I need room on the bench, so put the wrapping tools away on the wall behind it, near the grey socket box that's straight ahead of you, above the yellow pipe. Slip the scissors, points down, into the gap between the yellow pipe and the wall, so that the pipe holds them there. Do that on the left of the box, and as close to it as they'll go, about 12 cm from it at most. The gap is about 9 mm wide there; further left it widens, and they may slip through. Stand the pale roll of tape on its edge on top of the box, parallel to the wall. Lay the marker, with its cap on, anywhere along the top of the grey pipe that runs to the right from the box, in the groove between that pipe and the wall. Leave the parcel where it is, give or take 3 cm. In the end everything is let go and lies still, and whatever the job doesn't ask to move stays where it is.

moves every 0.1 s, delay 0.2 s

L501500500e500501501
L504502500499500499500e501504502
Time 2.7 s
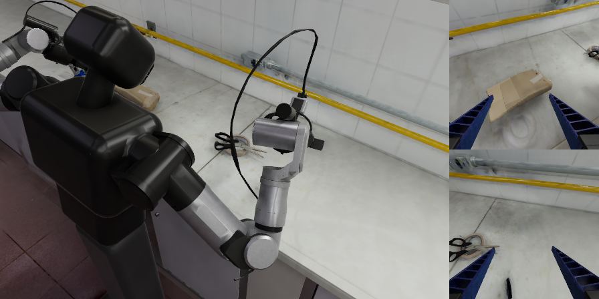C544 R557690456530559575592501462104e519691364 L398689547571558540550498413103e315655465

L508504498498501497500e502508504
L512506497497501496500e503512506
L517507497496501496500e505515509
L522508496495502495500e507518513
L527509494494504494500e509520515
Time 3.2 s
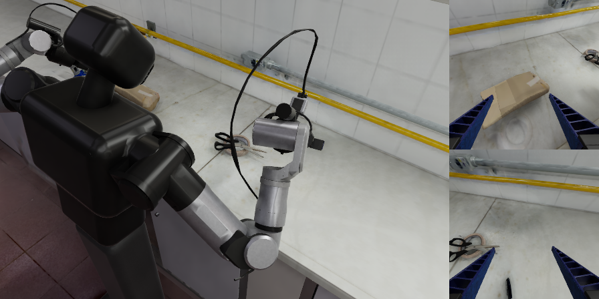C544 R557690456530559575592501462104e519691364 L404691546574556537549493413103e316659468

L532509493494504493500e511522517
L537509491493505493500e514523519
L543508487493507494500e518523523
L547506485493508495500e521522525
L551505481493509495500e524521527
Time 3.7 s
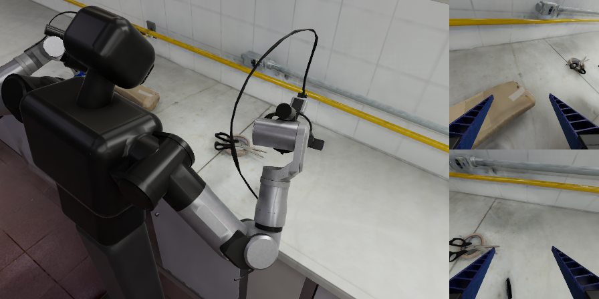C544 R557690456530559575592501462104e519691364 L421696542583551524539477411103e323669477

L554503477493510496500e527519528
L556502473494512497500e531516530
L556500470495513498500e534512530
L555499466496513500500e537509531
L554498463498514501500e539504530
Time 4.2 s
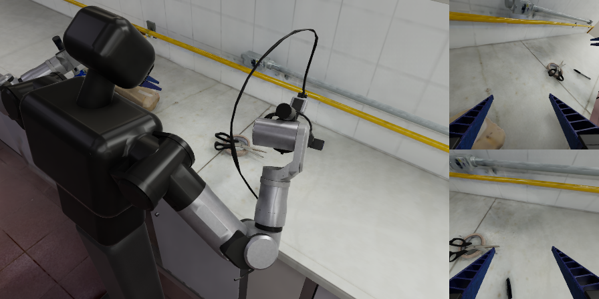C544 R557690456530559575592501462104e519691364 L449697529588547501520464409103e338678492

L550497461499515503500e541499530
L546498460501514505500e542494528
L542498461503514505500e542490526
L536500461504513506500e541486523
L531502465506512508500e540482520
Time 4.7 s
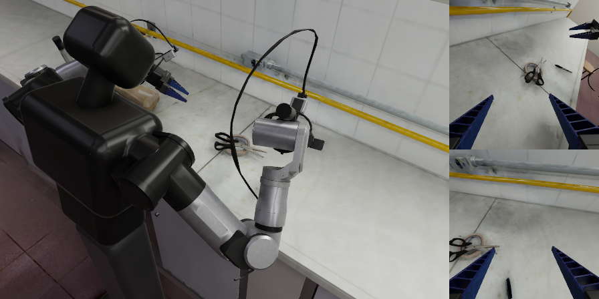C544 R557690456530559575592501462104e519691364 L474696509583552479499464407103e358677506

L526503467508511508500e540479518
L522503473509510508500e536477514
L517504477510509508500e534475512
L514504483511507508500e531474509
L511505487511505507500e528475506
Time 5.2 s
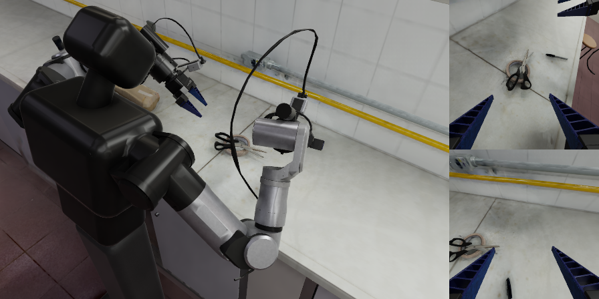C544 R557690456530559575592501462104e519691364 L487698494570567474486476404103e377667515

L509504492511504506500e524476504
L506504495510504506500e521477502
L505503499510503506500e519479501
L504502501509501504500e515482500
L503501501507501503500e511485500
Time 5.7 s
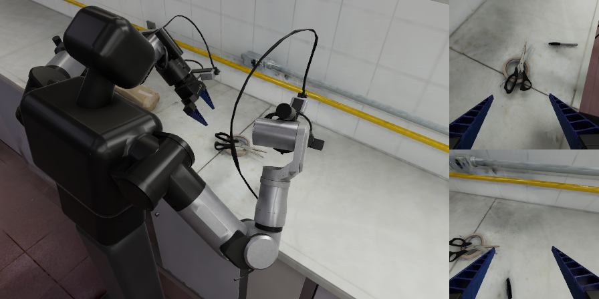C544 R557690456530559575592501462104e519691364 L492700490559579483481493402103e389655518

L501501501505501502500e508490499
L501501501503500501500e504494500
Le502497500
hold
hold
